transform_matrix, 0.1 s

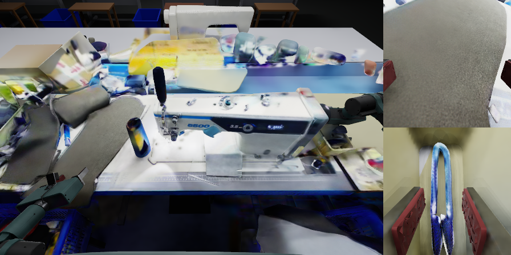R 702 -566 42, 45 -2 -89, -5 -100 0, 28. L 442 422 51, 87 1 -49, 16 -95 28, 86. Base. Camera 161 2 656, 64 0 -77, 1 -100 0
right matrix: 0.890 -0.051 0.453 0.702 -0.047 -0.999 -0.021 -0.566 0.454 -0.003 -0.891 0.042; gripper: 0.028
left matrix: 0.459 0.163 0.873 0.442 0.325 -0.946 0.006 0.422 0.827 0.281 -0.487 0.051; gripper: 0.086
base: 0.000 0.000 0.000

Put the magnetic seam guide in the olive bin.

right matrix: 0.890 -0.052 0.453 0.701 -0.047 -0.999 -0.021 -0.566 0.454 -0.003 -0.891 0.079
left matrix: 0.459 0.164 0.873 0.442 0.326 -0.945 0.006 0.421 0.827 0.282 -0.487 0.051; gripper: 0.085
